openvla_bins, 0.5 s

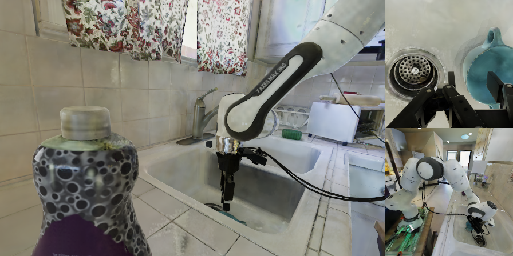R 105 243 601, -6 100 5, -6 4 -100, 45. Camera 249, 6 -98 -21

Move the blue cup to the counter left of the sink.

127 145 129 128 128 128 120
